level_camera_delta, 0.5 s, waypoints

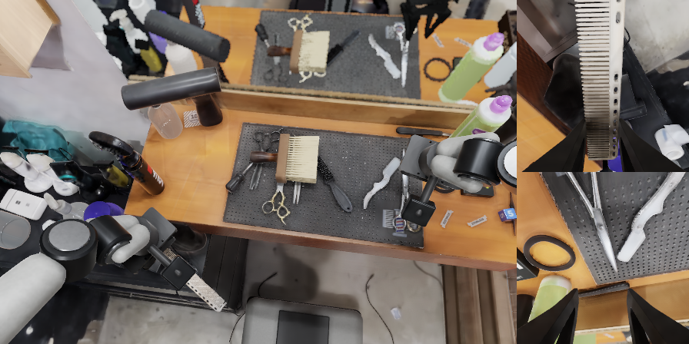R 271 630 271, 11 94 32, -92 -3 40, 39. L -244 672 127, -4 100 0, -64 -3 -77, 27. Camera 726, -6 92 39, 100 7 0

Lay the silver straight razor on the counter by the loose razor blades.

R467547523468535517501 L321590477502455501474
